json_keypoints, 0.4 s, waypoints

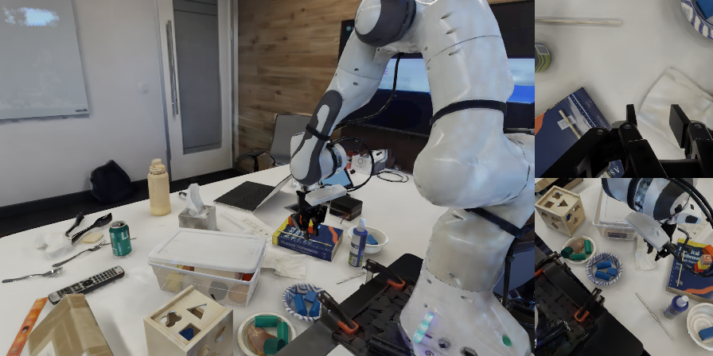R 446 -149 144, -16 -6 -99, 20 98 -9, 35. Camera -93 563 667, 69 -64 -35, -67 -74 4
{"arm": {"points": [465.3, -142.8, 262.7, 440.4, -176.3, 146.8, 451.4, -122.5, 142.0]}}

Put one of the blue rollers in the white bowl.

{"arm": {"points": [394.1, -53.7, 239.3, 343.8, -78.0, 129.5, 385.9, -44.2, 116.8]}}
